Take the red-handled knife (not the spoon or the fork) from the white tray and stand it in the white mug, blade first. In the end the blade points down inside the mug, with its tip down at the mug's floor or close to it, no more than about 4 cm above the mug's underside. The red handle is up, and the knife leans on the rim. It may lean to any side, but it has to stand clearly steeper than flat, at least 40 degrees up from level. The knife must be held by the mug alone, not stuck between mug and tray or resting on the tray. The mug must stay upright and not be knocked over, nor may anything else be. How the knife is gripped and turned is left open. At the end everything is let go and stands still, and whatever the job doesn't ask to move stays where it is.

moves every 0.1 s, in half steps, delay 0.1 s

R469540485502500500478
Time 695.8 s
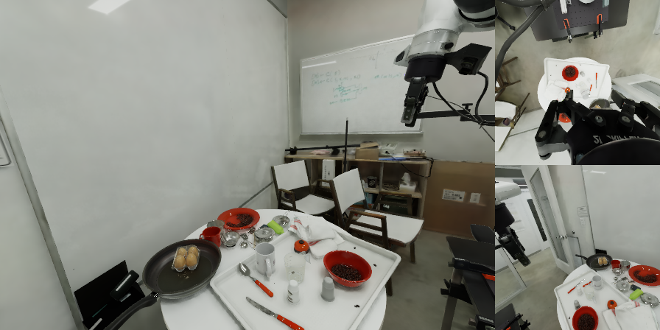C514 R607520391478597495433482428088e694449298

R435582469504498501478
R405618456508498502481
R393638447508500502491
R391642447508502502500
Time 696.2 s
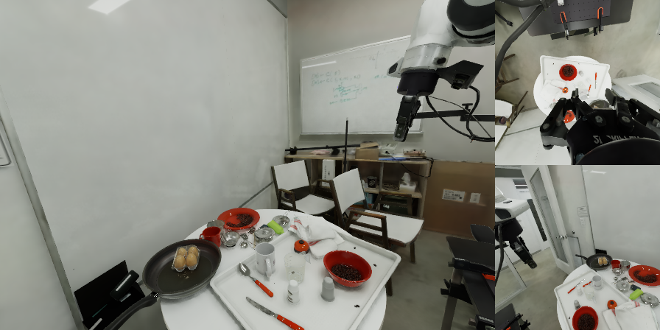C514 R594536385478598498435484426066e690447302

R395640449507502504500
R395638456507502504500
R395640458507502504500
R394642460510502502500
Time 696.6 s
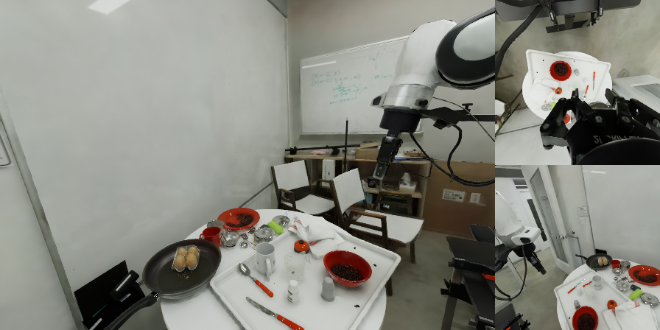C514 R579557377476597503436487424066e677442311

R392646461510502502500
R391648465510500502500
R391652467508500502500
R391656473510502502500
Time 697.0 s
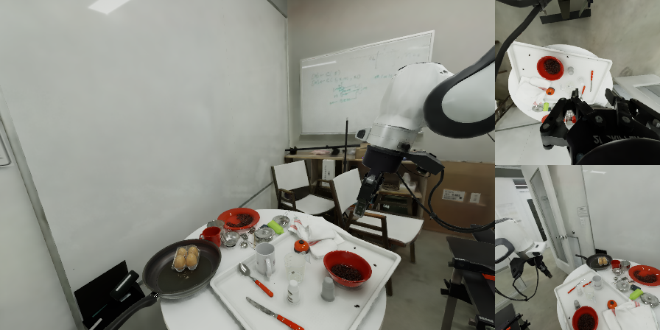C514 R566575371475597507437489423066e658441320

R388656479510502502500
R385658484512500503500
R384662488512500503500
R385668492514498503500
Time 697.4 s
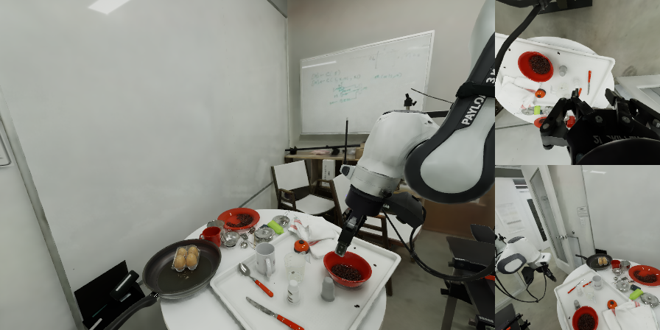C514 R553596366474596512439493421066e629449329

R386672497514500503500
R393668502515500505500
R400660508515502505500
R416642520515502505500
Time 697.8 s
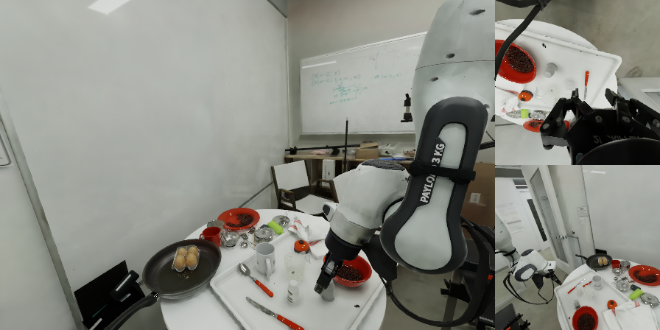C514 R539620363473595517441497420066e605466333

R426622526513502505500
R440594529511502507500
R450570530507504506500
R464540525505504505500
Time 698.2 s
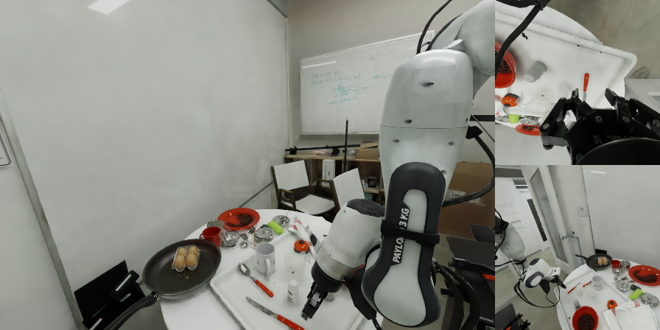C514 R533636364472594521441500419066e592482333

R473518519503504505500
R480504514503504505500
R485496511
R488494509
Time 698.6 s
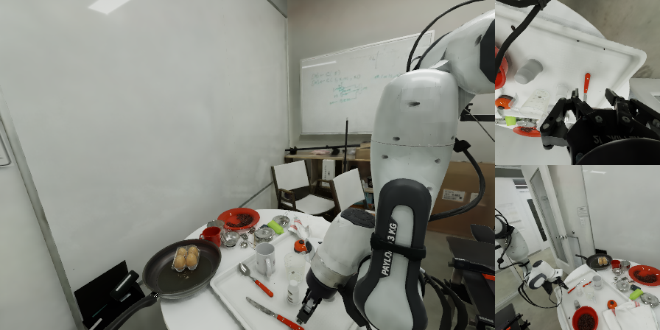C514 R530639366472594521441500419066e590487333

R490496510
R492496508
R495500505
hold
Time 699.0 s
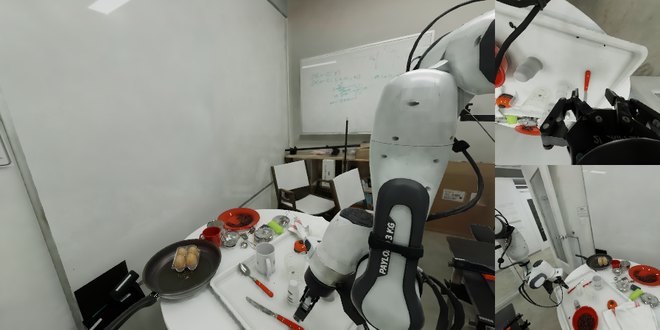C514 R529639367471593522440500420066e590487333

hold
hold
hold
hold
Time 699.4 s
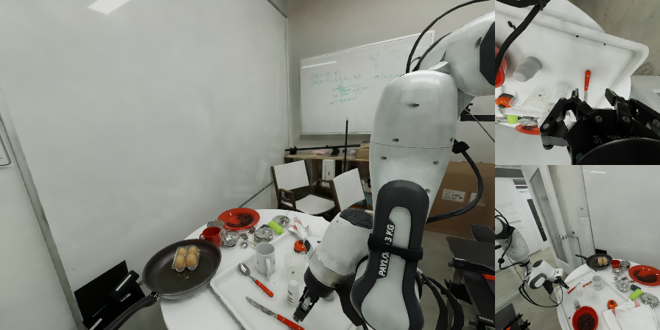C514 R529639367471593523440500420066e590487333

hold
hold
R490530508500500500476
R480562516500500500476
R472584522500500500479
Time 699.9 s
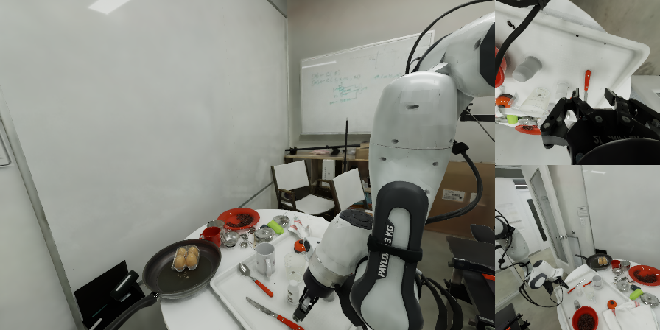C514 R528641367471593523440501420053e588490333

R470594526500498500489
R470588524
R473576520
R476556515
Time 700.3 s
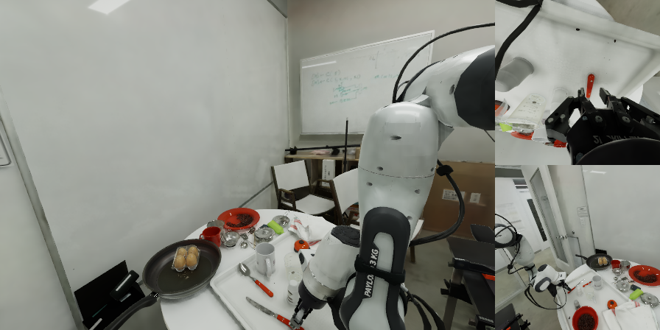C514 R525653370471593524439501421041e585500334

R481540510
R486524507
R489512504
R493506505
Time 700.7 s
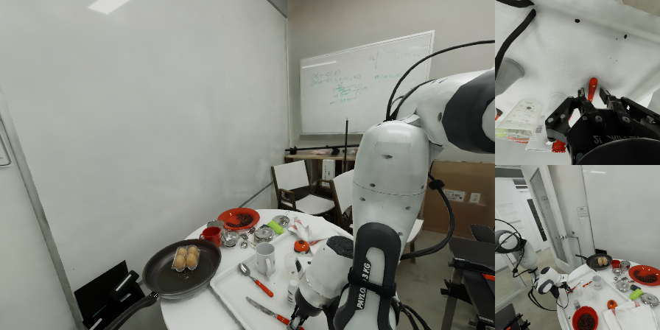C514 R524658371471593524439501421041e584506335

R495502503
hold
hold
hold
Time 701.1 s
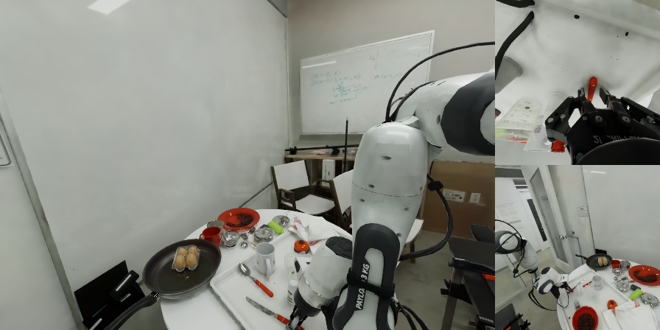C514 R523658372470593524440501420041e584507336

hold
R499502496
R499502494
R497502493
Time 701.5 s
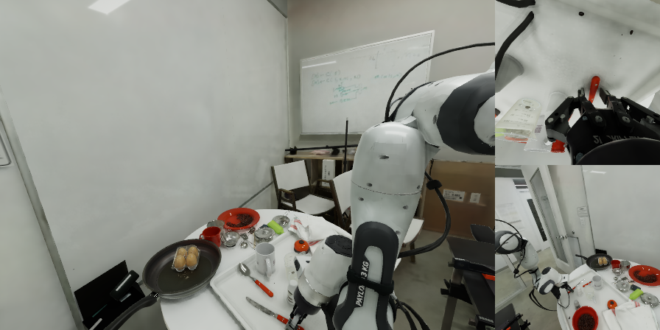C514 R523658372470593523440501420041e584507337

R499500496
hold
hold
hold
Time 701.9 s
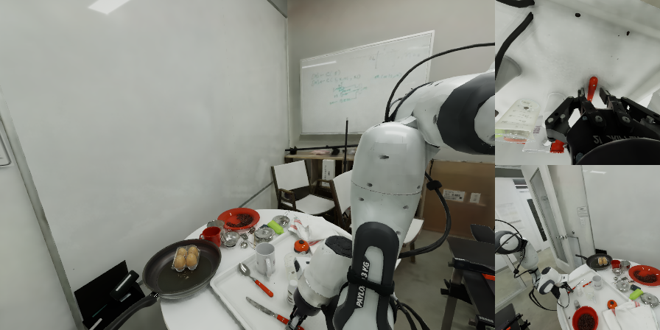C514 R523658372470593523440501420041e584507337

R502500500500502498460
R500500498500500498460
R500500498500500498461
R502500498500500498472
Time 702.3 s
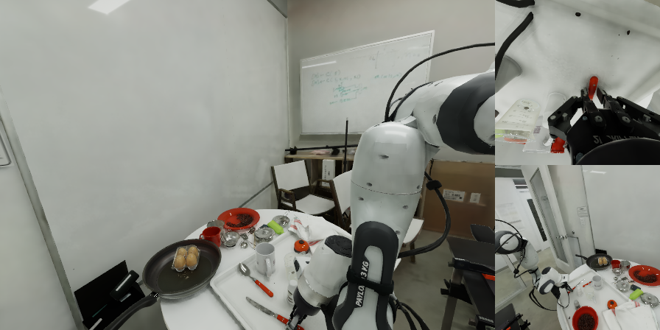C514 R523658372470593523440500420019e584507337

R502502498500500498481
R505502497500500498486
R505502497500500498486
R505502497500500498486
R505502497
R504502499
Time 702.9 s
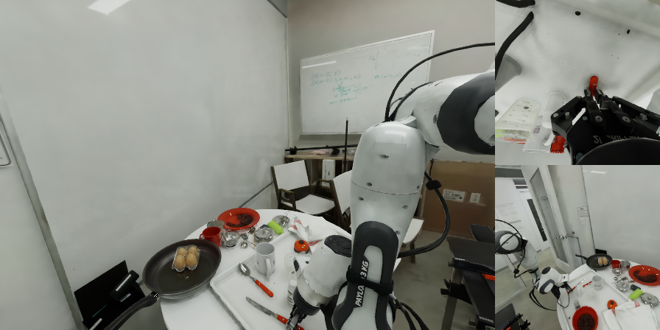C514 R523658372470593523440501420015e584507336

R504502499
R504502499
R504472499
R506444499502502500490
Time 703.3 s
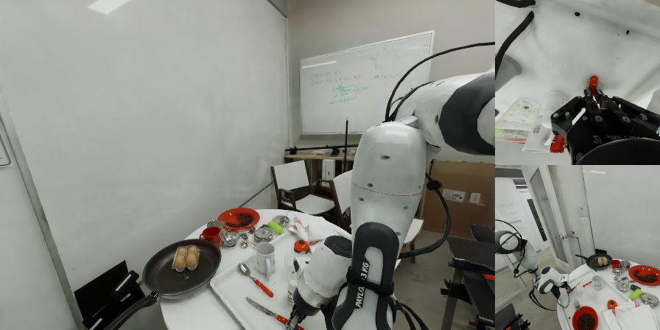C514 R523658371471593523440501420015e584505335

R499394496494512499490
R494350490486522499490
R486316489474534496490
R484298488466542496490
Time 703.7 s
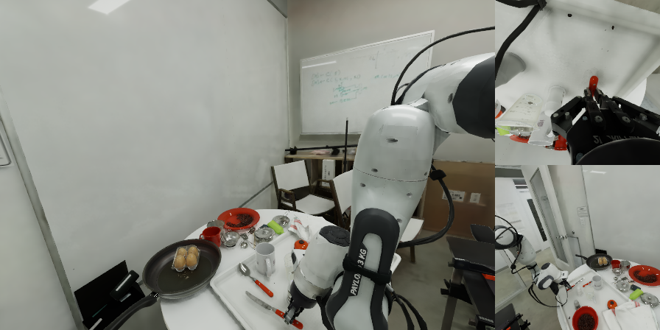C514 R519643370475595519431496428015e588492332

R484300496460548495490
R487312503456552494490
R486334517454556494490
R481354529454558496490
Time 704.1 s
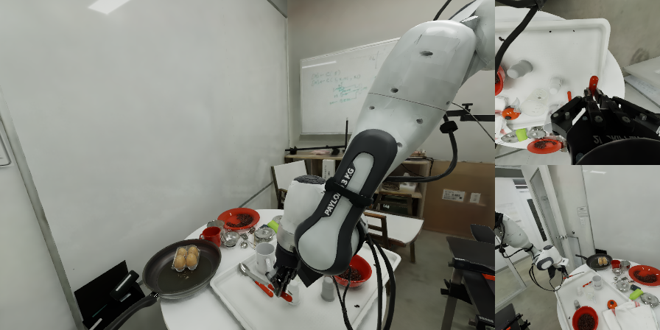C514 R515617370482598501414485451015e597475331

R469374544456558496490
R460390557456558496490
R455406574456558496490
R452416585456560496490
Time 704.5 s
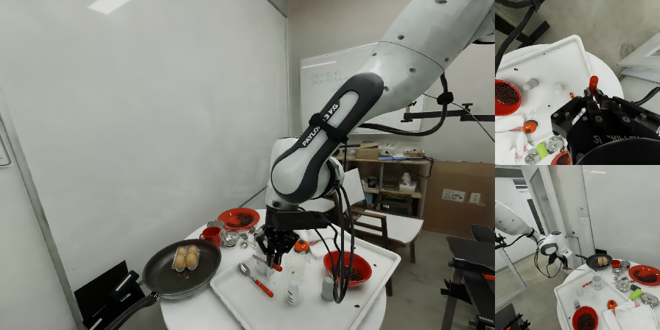C514 R511602374484597484404481479015e602469334

R451428600456560494490
R447442609458560495490
R446462621458560495490
R446478629458560495490
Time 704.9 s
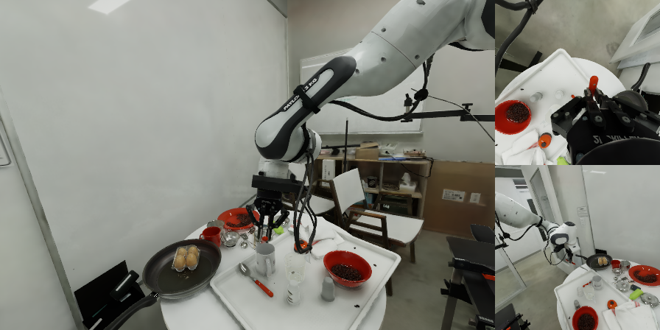C514 R505590385479592466402483514015e602473343

R449494634458556495490
R453504635460554495490
R457516626464550494490
R461524616468544495490
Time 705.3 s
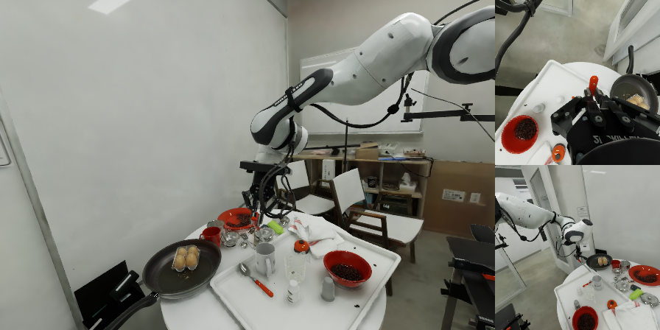C514 R501588401472584453410494542015e601484355

R469532593478534497490
R474536578484526500490
R479526557492516500490
R484514542496512501490
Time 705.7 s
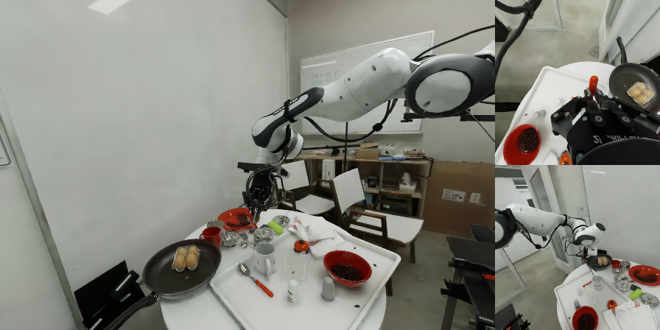C514 R499593409468579448416501554015e600495363

R486502534500508502490
R491496531502508502490
R495494532502506502490
R497496532502506502490
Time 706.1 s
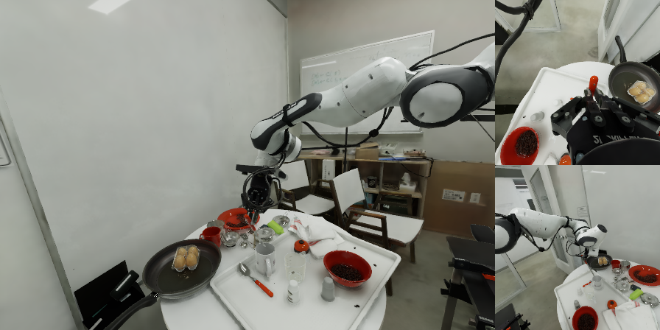C514 R497593410467579448416501555015e600499365

R500500529502506502490
R501502521
R500504510
R497504503
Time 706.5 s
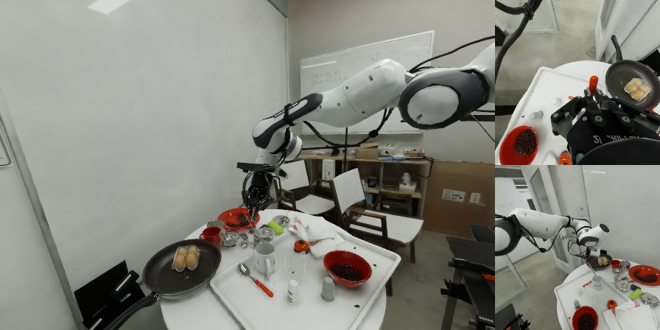C514 R498593414465578448418501557015e600500366

R496502499
hold
hold
hold
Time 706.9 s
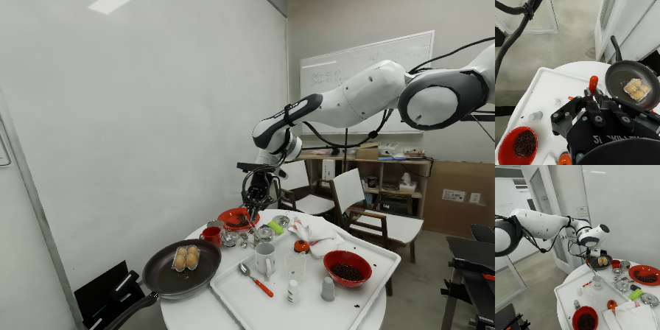C514 R497593413465578448418500557015e600500366

hold
hold
hold
hold
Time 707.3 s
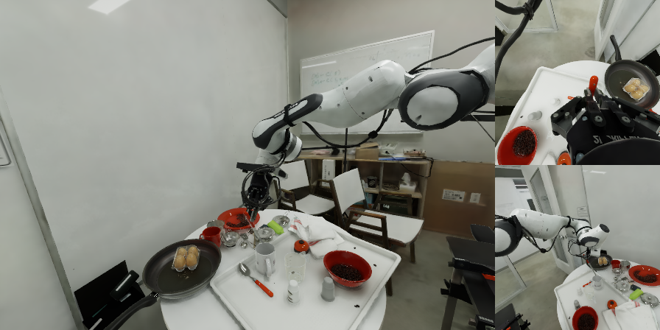C514 R497593414465578449418500557015e600500366

hold
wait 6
R507532506
R511564513
R514592518
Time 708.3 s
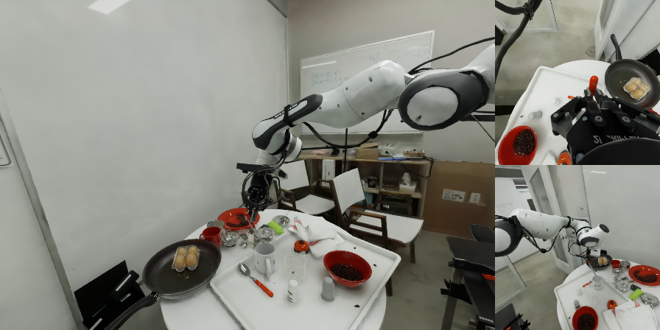C514 R498597414465579450418501558015e600503367

R516606522
R511600525
R502586525501496506490
R495566523500496508490
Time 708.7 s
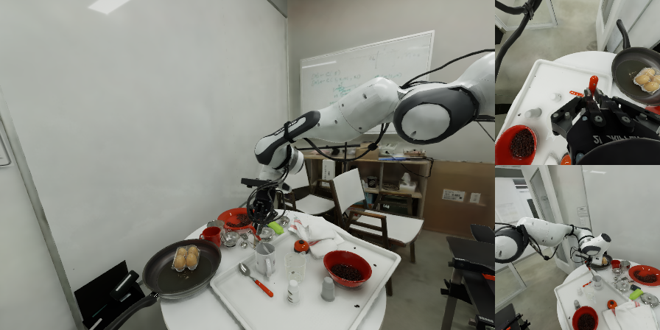C514 R502611416467580450419504559015e600509368

R489552522500494510490
R486536517500494510490
R486526515500494510490
R487514511500496510490
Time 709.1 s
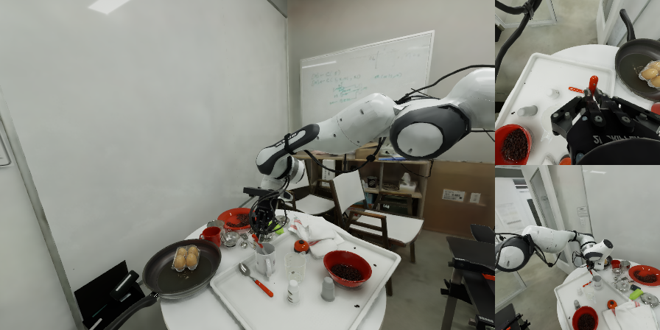C514 R503619418467580450419503559015e600516370

R488504508498496510490
R488498506498496510490
R488496506498494510490
R489496504498494508490
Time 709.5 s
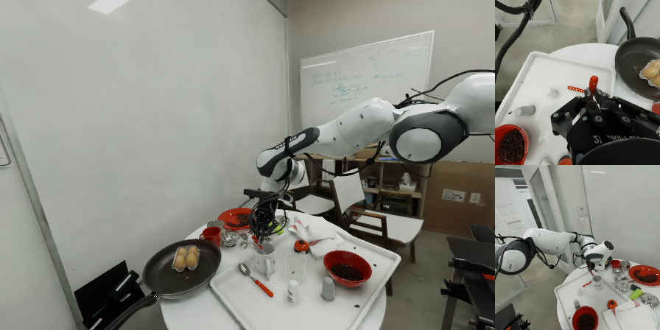C514 R502619419467580450419502559015e600519370

R489498502498494508490
R494500501499496506490
R498500500497496503490
hold
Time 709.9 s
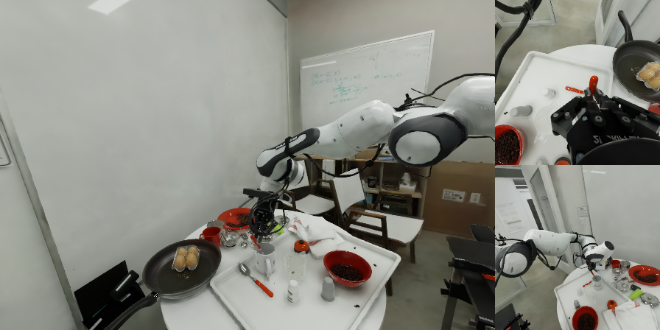C514 R501619419465579450418500557015e601521371

hold
hold
hold
hold
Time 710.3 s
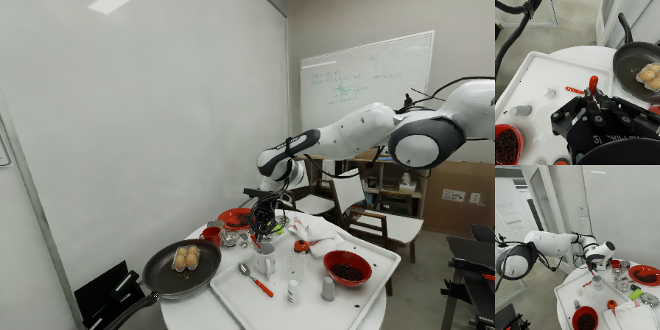C514 R501619419465578449418500557015e601522371

hold
hold
R502500498500500500540
R502500498500500500540
R502500498500500500540
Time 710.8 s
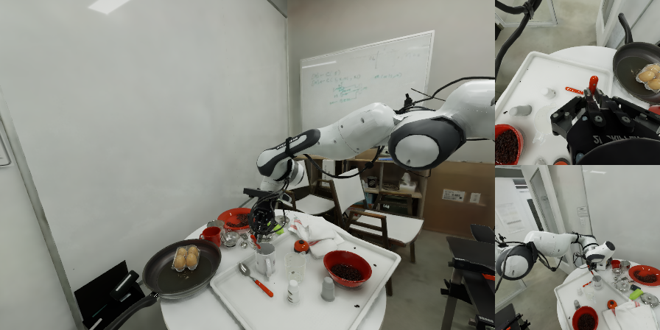C514 R501619419465578449418500557030e601522371

R502500498500500500540
R509486506500500500540
R516470512500500500540
R529438517500500500534
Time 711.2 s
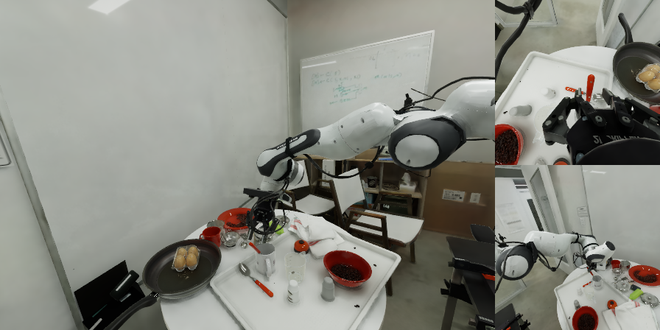C514 R501619420465578449418500557063e601520372

R541408518500500500525
R551392510498500498515
R558388499498500498506
R554404488
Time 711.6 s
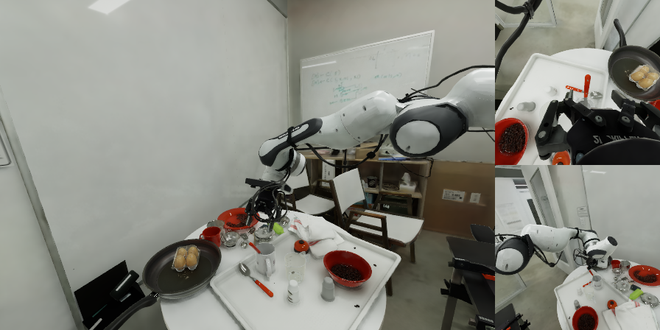C514 R504606424464578450418499557088e603512372

R551420481
R544450479
R535474481
R528490484
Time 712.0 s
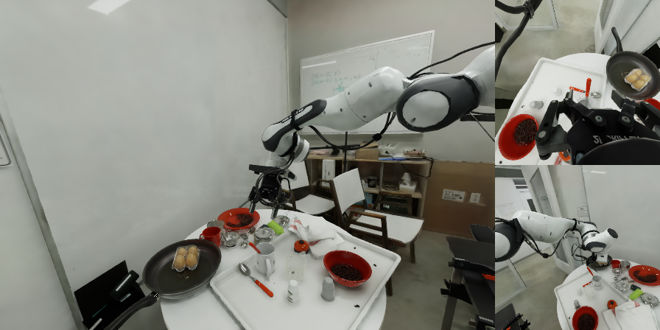C514 R508597423464578449418499557088e604501371

R522498486
R517498489
R514494493
R511494496
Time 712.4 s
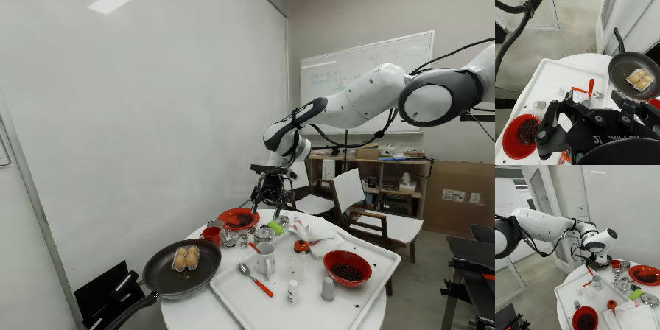C514 R509597422465578448417500556088e604499370

R509496498
R504500499
R502504502
R497506503
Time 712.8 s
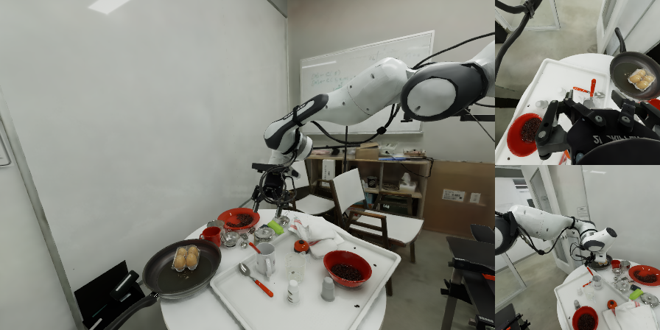C514 R511596421465578449418501557088e605496369

R495504503
R495502503
R495502503
R495500503
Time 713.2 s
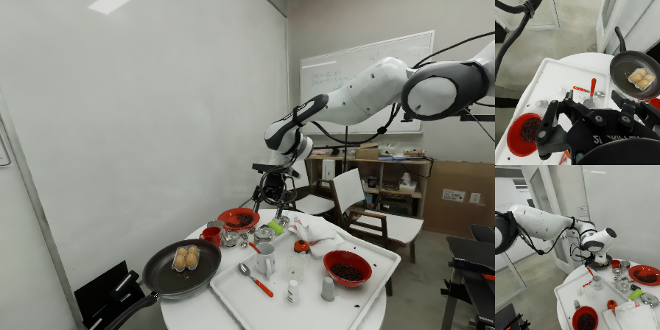C514 R510596421465579449418500557088e605496369

R496500501
R496500501
R496500501
R496500501
R496500501
R496500501
R496500501
R496502501
R498502502
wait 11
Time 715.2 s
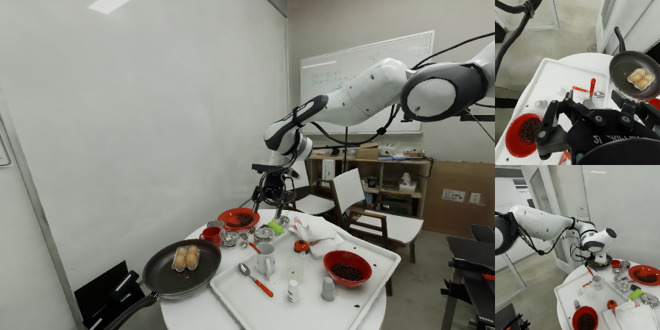C514 R510597421465579449418500557088e604497369

done
